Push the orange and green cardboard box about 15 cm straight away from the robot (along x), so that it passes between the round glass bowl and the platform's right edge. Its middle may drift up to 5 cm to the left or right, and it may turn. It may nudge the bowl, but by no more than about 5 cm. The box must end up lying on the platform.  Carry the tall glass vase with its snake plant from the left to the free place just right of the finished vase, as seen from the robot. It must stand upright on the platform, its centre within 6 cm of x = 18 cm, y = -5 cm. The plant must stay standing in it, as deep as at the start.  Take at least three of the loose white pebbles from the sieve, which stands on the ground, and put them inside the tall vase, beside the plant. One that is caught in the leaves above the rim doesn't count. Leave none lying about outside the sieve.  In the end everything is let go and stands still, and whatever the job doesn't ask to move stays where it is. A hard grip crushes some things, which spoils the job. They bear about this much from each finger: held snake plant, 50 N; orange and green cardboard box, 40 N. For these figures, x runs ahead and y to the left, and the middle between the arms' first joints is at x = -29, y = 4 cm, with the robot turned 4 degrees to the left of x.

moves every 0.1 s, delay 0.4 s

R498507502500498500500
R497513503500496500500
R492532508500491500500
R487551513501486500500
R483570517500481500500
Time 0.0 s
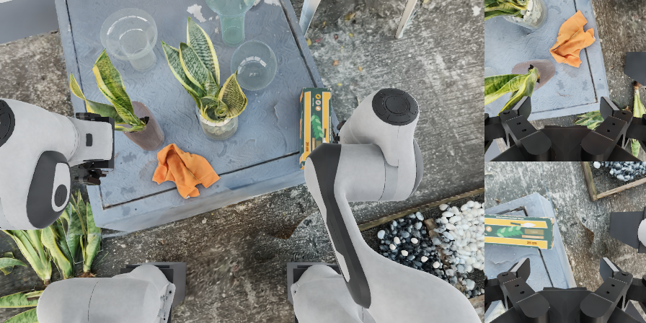C575 R559702304501600502500502400085e559621184 L422677302500598520502520402085e421629170

R481580518499478499500
R481581518499478499500
R483578517499479499500
R485571516499480499500
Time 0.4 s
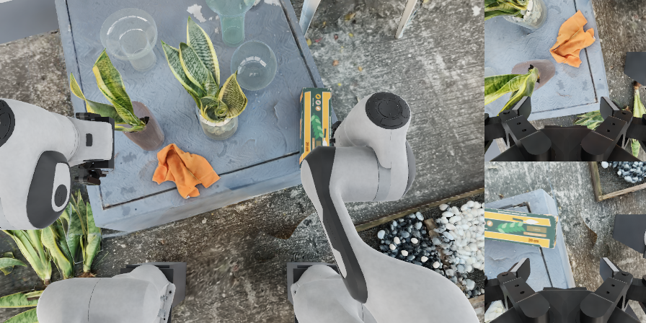C575 R557709307501600504508504400085e559619188 L422677302500598520502520402085e421629170

R487565515499482499500
R489558514499483499500
R491552513499485499500
R493545511499486499500
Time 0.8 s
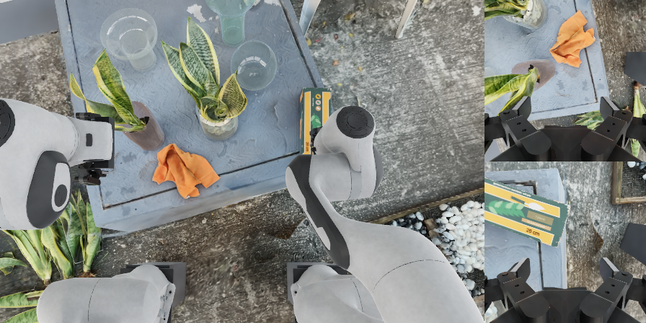C575 R551731312500600505528505404085e560614203 L422677302500598520502520402085e421629170

R494540511500488499500
R495532511500490499500
R495527510500492499500
R497520508500493499500
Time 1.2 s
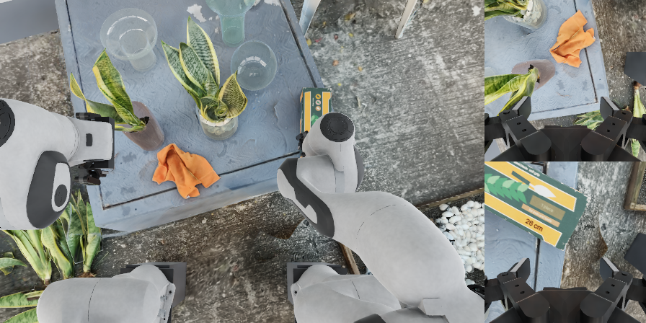C575 R547747315500600505543505410085e559612221 L422677302500598520502520402085e421629170

R498515507500494499500
R499510506500496499500
R500506505500497499500
R500505504
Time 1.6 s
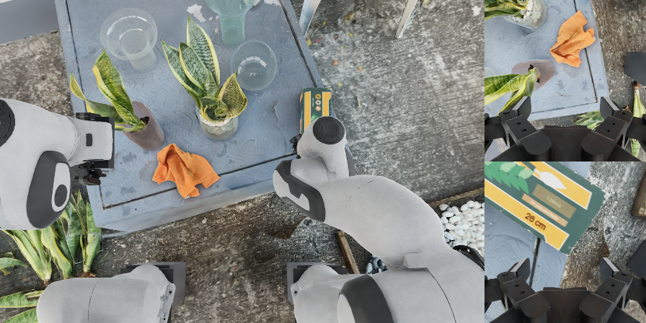C575 R545755317500600505550504414085e557613232 L422677302500598520502520402085e421629170

R500504503
R500505502
R501505502
R501505502
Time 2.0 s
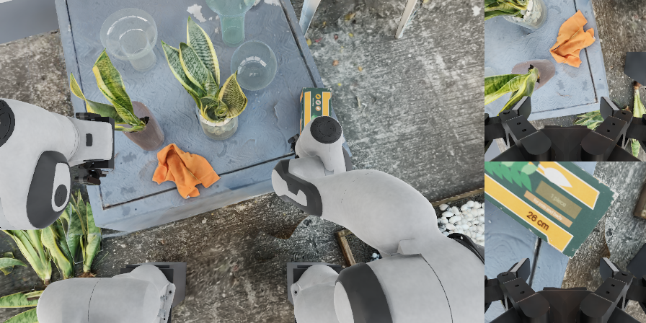C575 R544757318500600505552504415085e556613235 L422677302500598520502520402085e421629170

R501504502
R500502502
hold
hold
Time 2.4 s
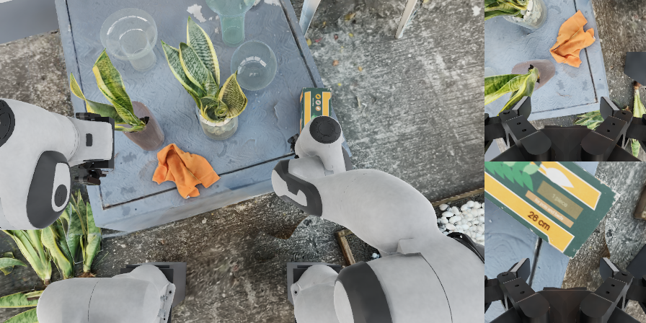C575 R544758318500600505553504415085e556613236 L422677302500598520502520402085e421629170

hold
hold
hold
hold
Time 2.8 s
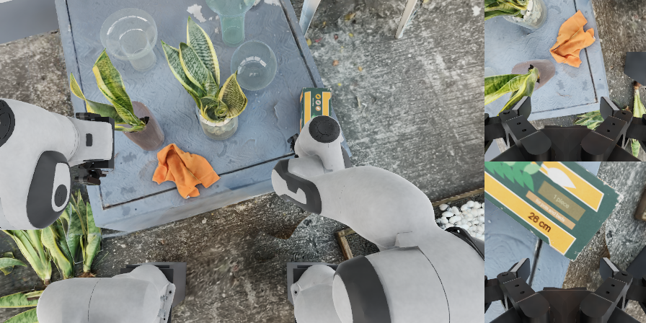C575 R544759319500600505554504416085e556614237 L422677302500598520502520402085e421629170

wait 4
R501503499
R502506500
R504516501
R506526502
R509535504
R511540506
R514533512
R515523518
R512513531
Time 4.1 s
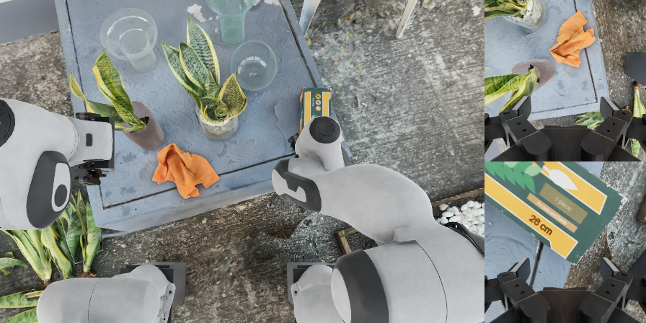C575 R545760320500600506554505416085e556614239 L422677302500598520502520402085e421629170

R507506540
R503504546
R501504549
R500505551
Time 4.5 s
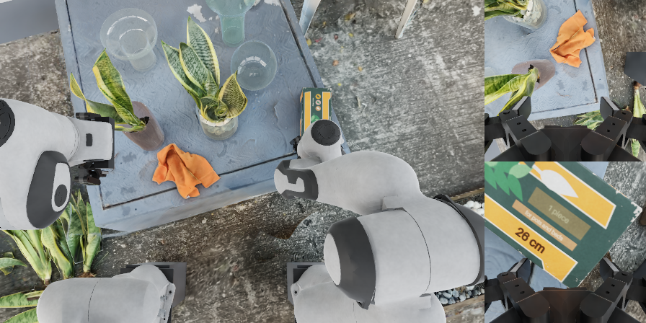C575 R548769322501600505555504416085e555618250 L422677302500598520502520402085e421629170

R499506552
R499507551498502501500
R499507547498502502500
R498507538498502502500
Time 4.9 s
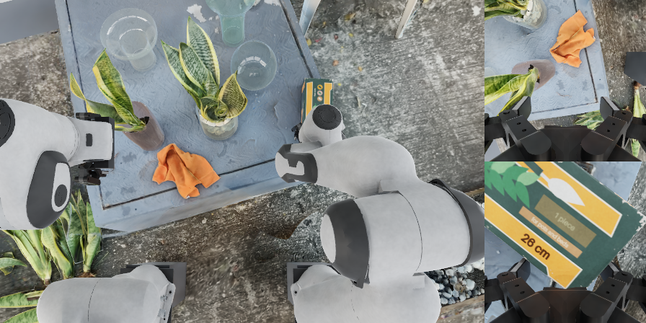C575 R550769332501600507555505416085e555620256 L422677302500598520502520402085e421629170

R498507532498502502500
R497506526498501502500
R497505522498501502500
R497505519498501503500
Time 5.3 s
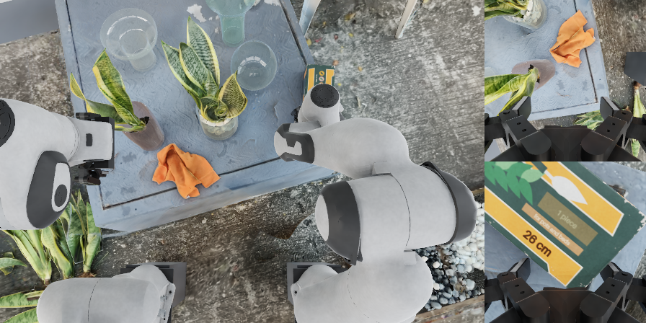C575 R550769347502600507554504416085e554624264 L422677302500598520502520402085e421629170

R497504517498501503500
R497504514498501503500
R496504513498502503500
R495504513498502503500
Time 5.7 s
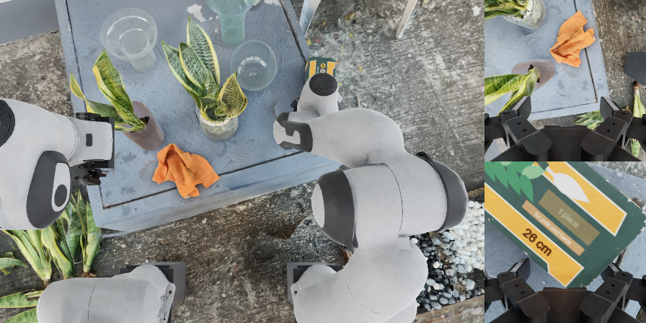C575 R550770354503600507554504416085e554627268 L422677302500598520502520402085e421629170

R495504513499502503500
R495504511499502503500
R495504508498502503500
R496504505498502503500
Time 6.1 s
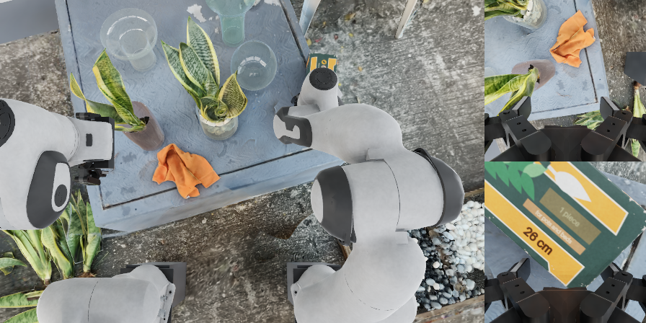C575 R551770358503600506555504416085e554629270 L422677302500598520502520402085e421629170

R496504504498502503500
R496503503499502503500
R496503503499502503500
R496503503499501503500
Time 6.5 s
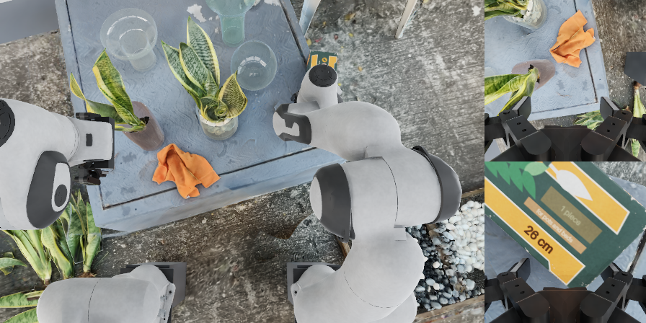C575 R550770360503600506555504416085e554629271 L422677302500598520502520402085e421629170

R497503502
R498502501
hold
hold
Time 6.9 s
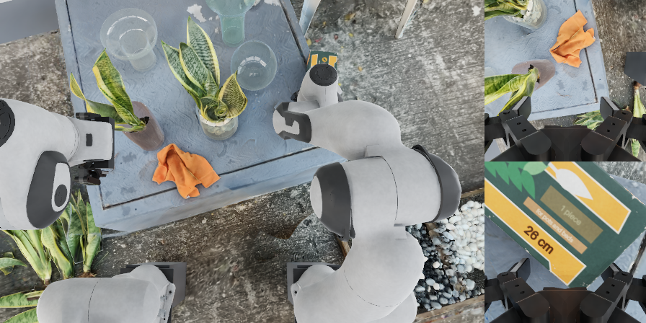C575 R550770360502600506553504416085e554630272 L422677302500598520502520402085e421629170

hold
hold
hold
hold
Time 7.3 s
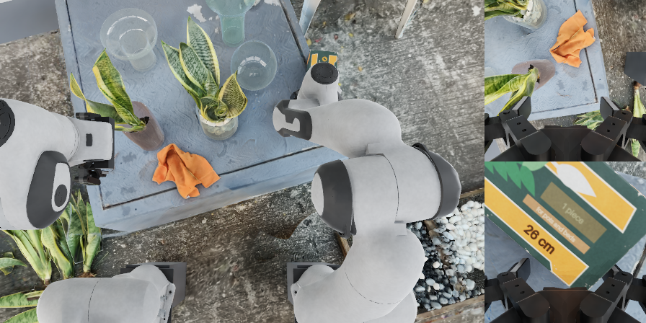C575 R549771361500600505553504415085e554631273 L422677302500598520502520402085e421629170

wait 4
R497492497 L504500495500500500460
R495486495501500502500 L509500490500500500460
R489470489502500505500 L523507486500501504460
R484454483503500508500 L537513483500502507460
R496450467503503509500 L541528502500503514467
R511452451502505509500 L538540522500504519478
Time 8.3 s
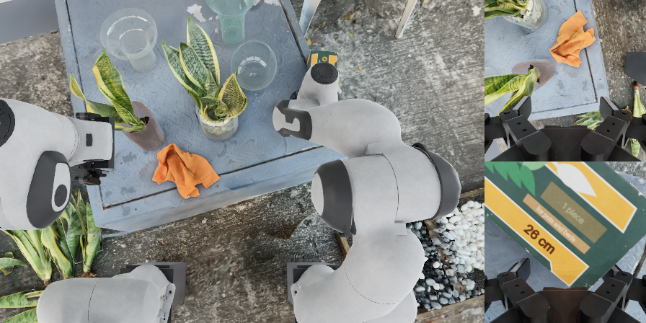C575 R549771361500600505553504415085e554631273 L422677302500598520502520402084e421629170

R534471438500508507500 L529549542500505523492
R550489431498511505500 L521555557498506526500
R558503429497512503500 L513557564496505526500
R559510431497512502500 L508557567496505525500
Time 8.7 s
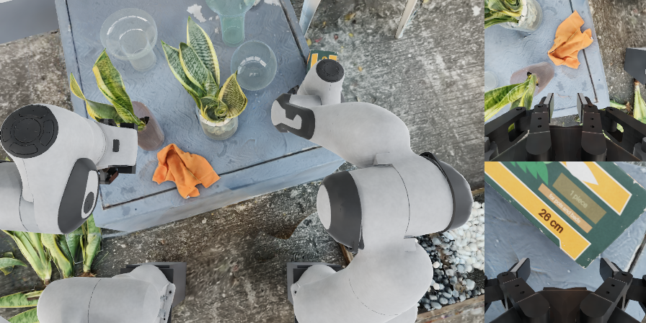C575 R545761360491599508551512415085e556626266 L431680301492598521496520402026e423629170

R559512435498512502500 L502551566496505522500
R558511438499512502500 L498546565497504521500
R558511439499511501500 L493541561497504519500
R558510440499510501500 L490538557498504518500
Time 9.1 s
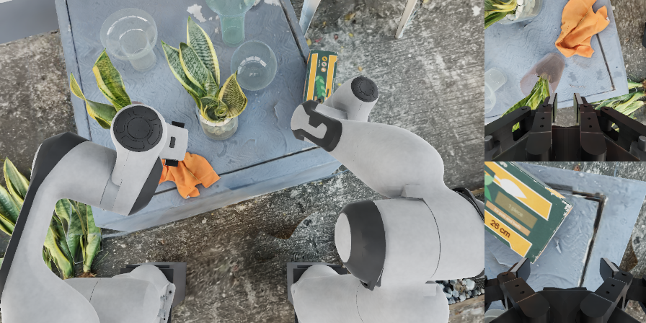C575 R556757345486599508543513411085e560619253 L438691312472593524485520403022e428623180

R557511440499510500500 L488535553498504516500
R556512441499510500500 L488533549499503514500
R556513442499509500500 L487530544499503512500
R555514442499508500500 L486527540499502512500
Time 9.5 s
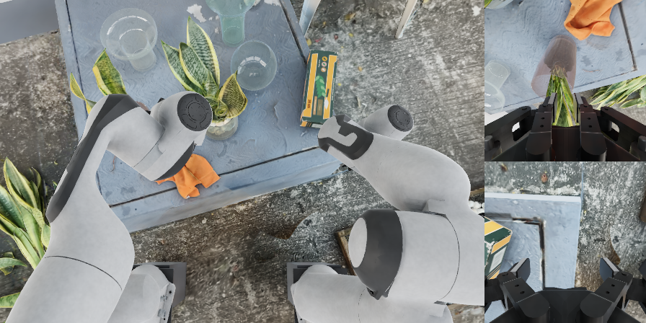C575 R577762326482598506531511406085e564617247 L436706330448582525474512404022e434615207

R555516443498507500500 L487523535499501511500
R555518443498507500500 L488521532499501510500
R554522444498506499500 L490519528499501508500
R554526444497505499500 L490518526499500507500
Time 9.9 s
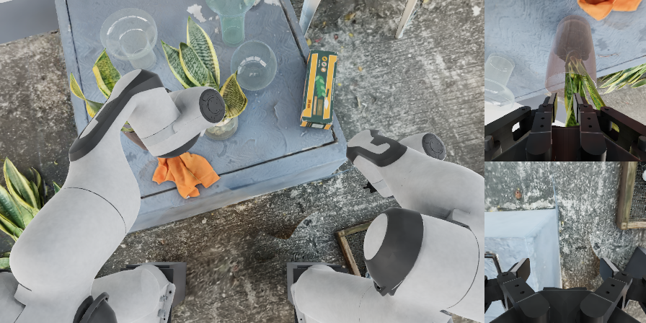C575 R595767309481598505522509403085e568616244 L431714343437573528467507406022e432613226

R554530444496503499500 L491515521500500506500
R556532445496502498500 L492513518500500505500
R558534448496501497500 L494511514500500504500
R560536449496500497500 L495509512501499503500
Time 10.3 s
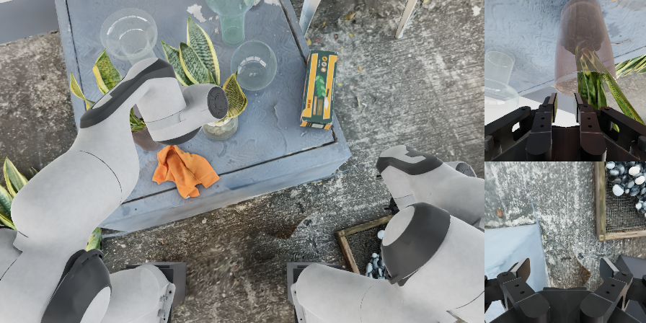C575 R610770295480598506516509402085e573616243 L427719350431567529464503407022e429614238

R560539450495498496500 L496507509
R560541449495496496500 L498506508
R557542451495494495500 L498505506
R555543453496493495500 L498505506
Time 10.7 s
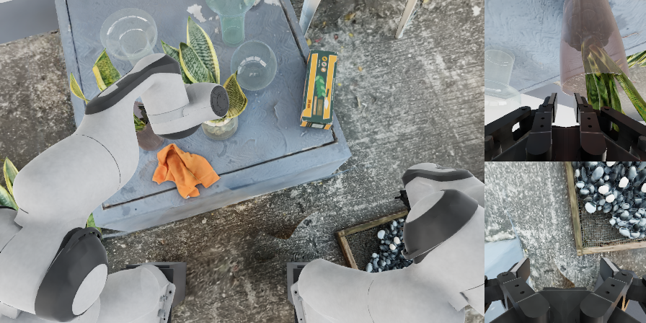C575 R627778277481598505514507401085e583620246 L425722354428563529462499407022e427616246

R547545460496493495500 L498505506
R540546467497493496500 L498505505
R529547477498494496500 L499505505
R520547484498495497500 L500505503
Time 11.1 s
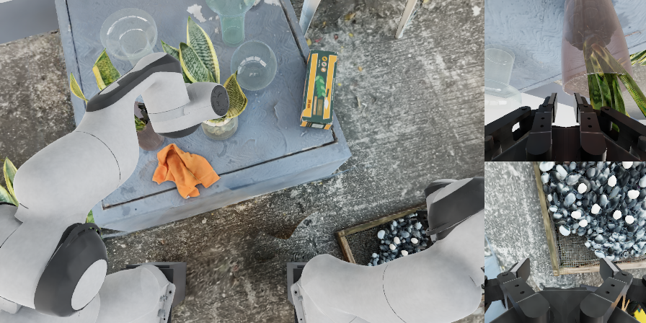C575 R644787261484599501519504402085e596628251 L425722355427562529462500407022e426617247

R513542491498497497500 L501503502
R508537495
R506527498
R505520500 L500497499
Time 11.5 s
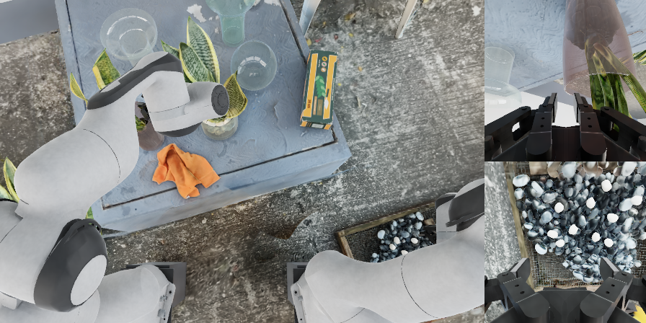C575 R654799251488599499526502403085e608637252 L424723356427561529463500407022e426617249

R506511500 L500498499
R506506499 L499498499
R506503499 L499498499
R505503498 L499498499
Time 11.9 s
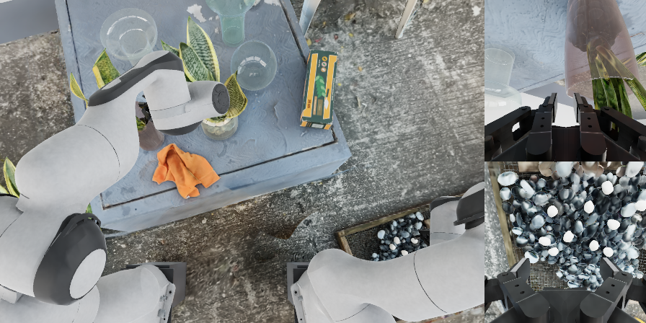C575 R655808249488599497528501404085e616645253 L425724356427562529464500407022e425618250

R505503498 L499498499
R505503498 L499498499
R503503498 L499498499
R502503499 L499498499
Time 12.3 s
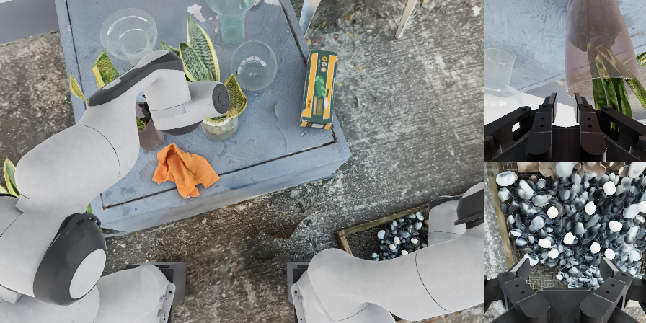C575 R656810250488599497528501404085e617647253 L425724357427562529464500407022e425618250

R501503499 L499498499
L499498499
L499498499
L499498499
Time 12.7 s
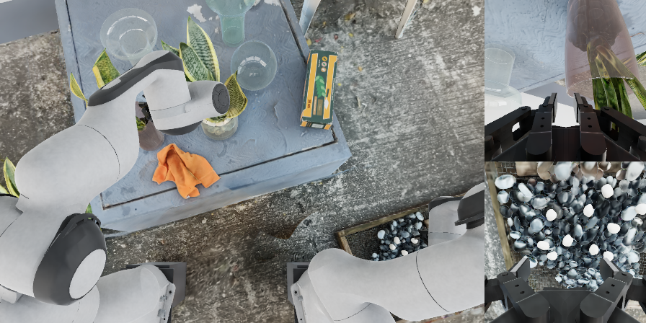C575 R657810249490599497528500404085e617647253 L424724357427562529464500407022e425618250

L500498499
L500499499
L500499498
hold
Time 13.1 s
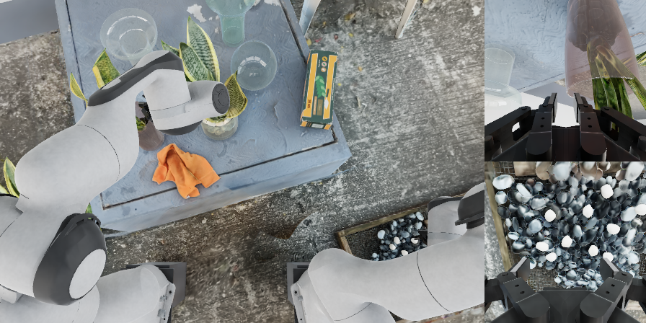C575 R657811249490599497528499404085e618648253 L424724357427562529464500407022e425618250

hold
L500501498
L500501498
L500501498
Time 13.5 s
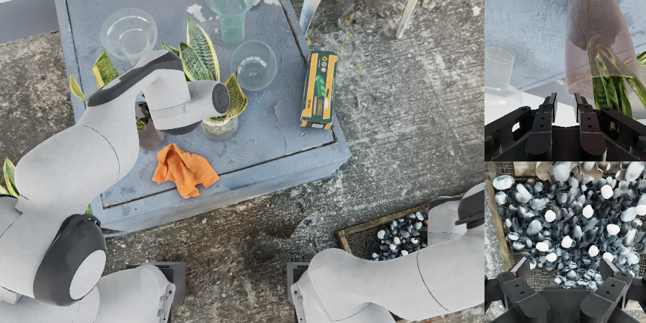C575 R657811249490599497528499404085e618648253 L424723357427562529464500407022e425618250

hold
hold
hold
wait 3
L498502501
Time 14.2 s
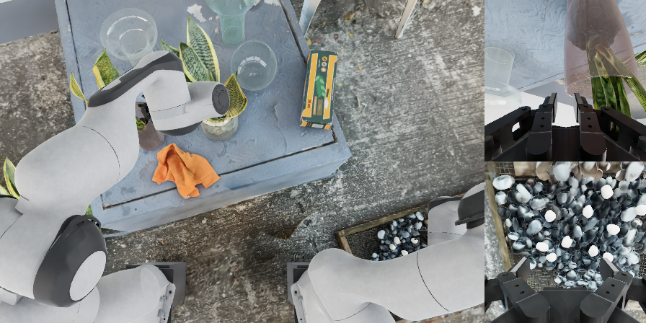C575 R657811249490599497528499404085e618648253 L424723356426561529464500407022e425618250

L495503501
L492507502
L489511504
L487514505
L487517506
L491516506
L493516507
L495517507
L495519508
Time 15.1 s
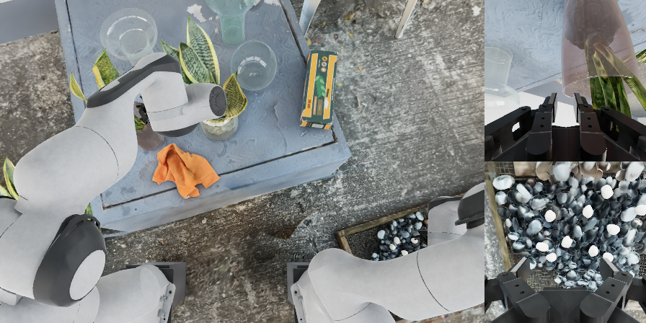C575 R657811249490599497528499404085e618648253 L422725356426561529463499407022e425618250

L496519508
L495520508
L495521509
L496520509
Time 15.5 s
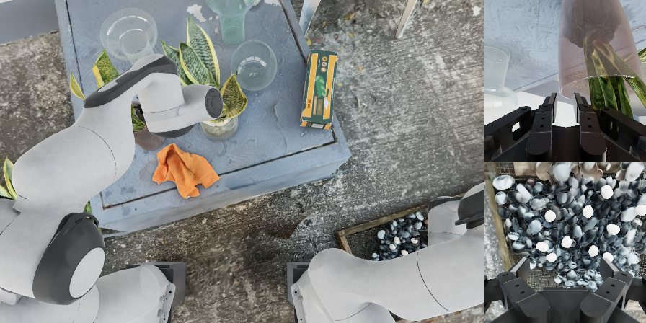C575 R657811249490599497528499404085e618648253 L420726356426560530462499408022e424618250

L497518508
L499516507
L499514507
L499513508
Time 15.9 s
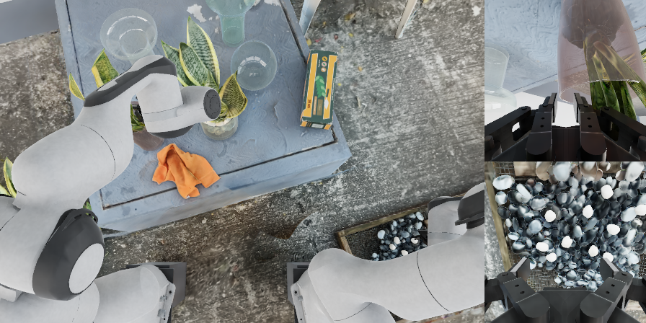C575 R657811249490599497528499404085e618648253 L418727356426560530462499408022e424618251

L499513508
L500512507
L500509507
L501504507
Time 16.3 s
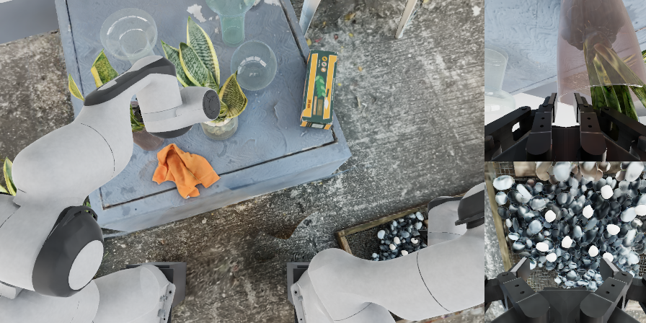C575 R657811249490599497528500404085e618648253 L418729356426560530462499408022e423618252

L501500505
L501497503
L501496500
L500496499
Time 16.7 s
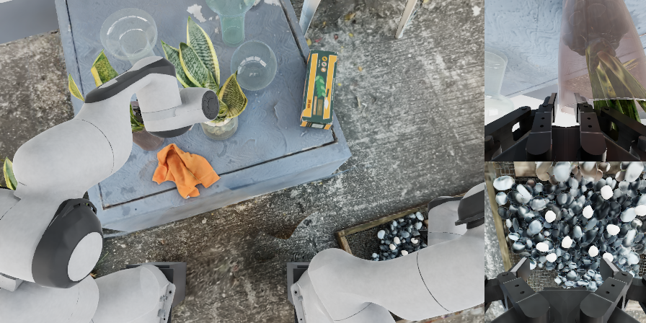C575 R657811249490599497528500404085e618648253 L417732357426561529463500407022e423619254

L500497498
L500498497
L500498497
L500498497
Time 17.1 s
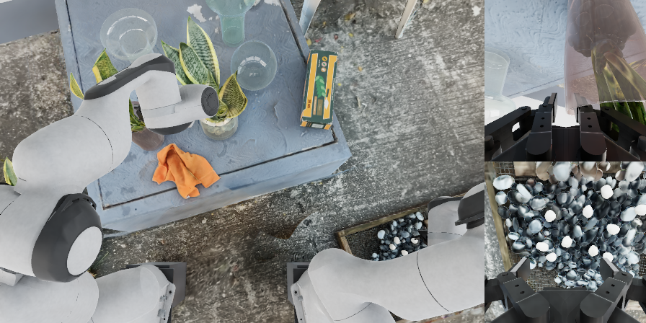C575 R657811249490599497528500404085e618648253 L418732359427562529464501407022e422620256

L500498497
L500498497
L500498497
L500498498
L500498498
L500498498
L500498498
L500498498
L499498498
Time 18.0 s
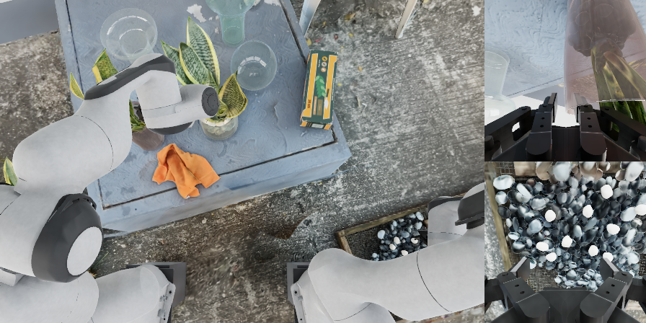C575 R657811249490599497528500404085e618647253 L418732359427562529464500407022e422620256

L499499498
L499499498
L499498498499500500478
L499498499500500500478
L499499499500500500479
L500500500500500500492
L500499500500500500492
L500500500500500500492
hold
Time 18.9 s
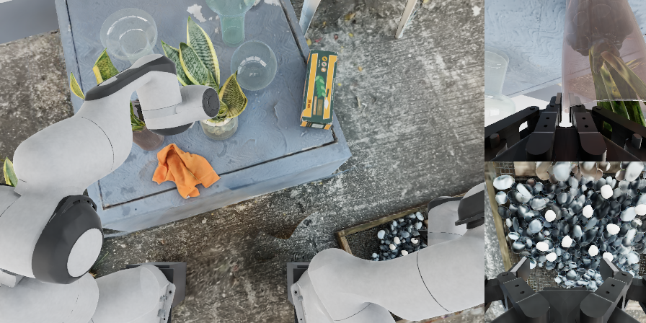C575 R657811249490599497528500404085e618647253 L418732358426561529463500407008e422620255

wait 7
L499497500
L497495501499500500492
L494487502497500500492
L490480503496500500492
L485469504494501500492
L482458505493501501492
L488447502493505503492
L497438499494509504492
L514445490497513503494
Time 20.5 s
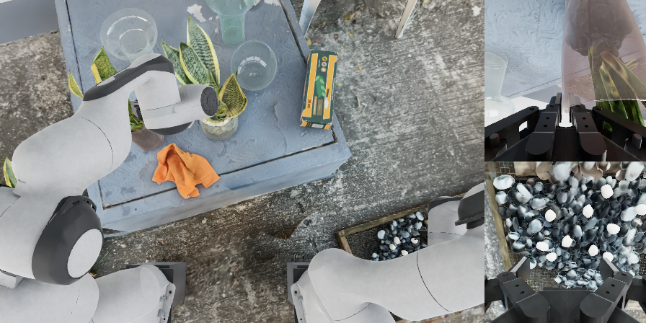C575 R657811249490599497528500404085e618647253 L417732358427563527463498407008e422619254

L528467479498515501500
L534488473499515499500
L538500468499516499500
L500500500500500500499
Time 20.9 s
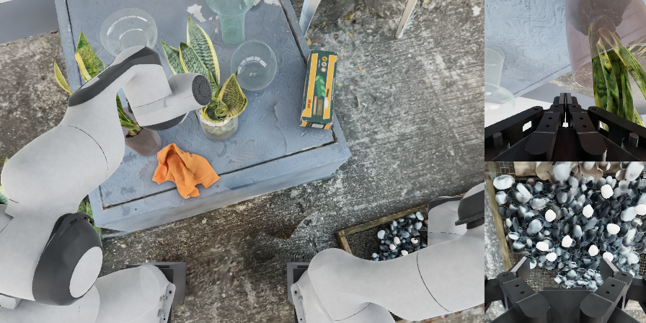C575 R657811249490599497528500404085e618647253 L415720358427563527458490410001e424617247

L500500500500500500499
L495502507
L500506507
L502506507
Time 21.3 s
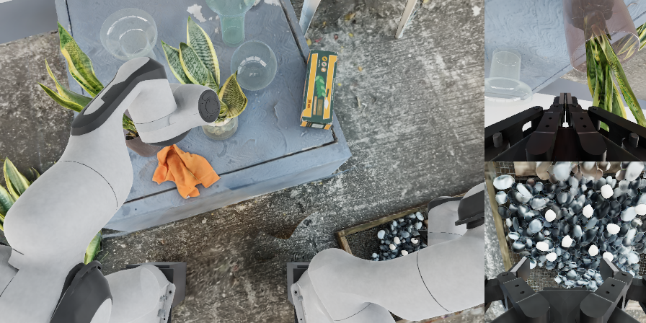C575 R657811249490599497528500404085e618647253 L424712353431562538445490417001e430614233

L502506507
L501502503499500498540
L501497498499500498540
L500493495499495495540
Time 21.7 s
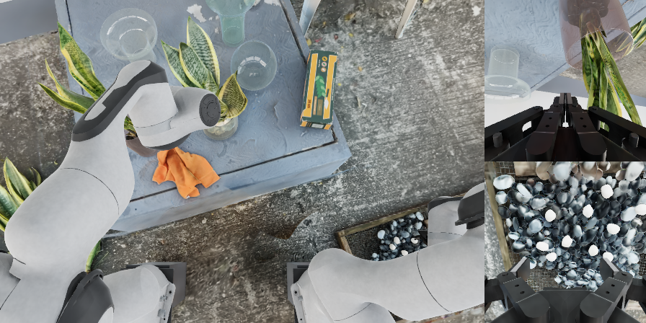C575 R657811249490599497528500404085e618647253 L423711352430561538446489417001e430613231

L498488492498490493536
L491468487498485491525
L482450482498481490513
L475437478498479490500
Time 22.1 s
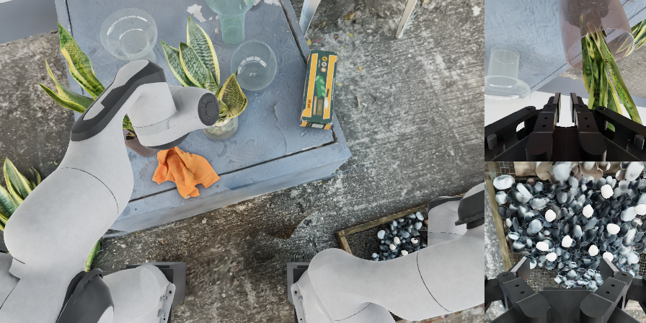C575 R657811249490599497528500404085e618647253 L423711352431562537446490416019e430613231

L470430475498478490500
L468434474498478489500
L467440474498479489500
L469452478498482490500
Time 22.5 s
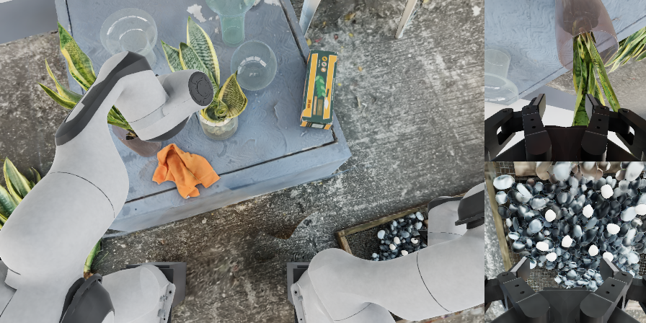C575 R657811249490599497528500404085e618647253 L420705348433570524459492409050e431613228

L472461481497484491500
L480474485498488493500
L487483489498491494500
L495491492498495496500
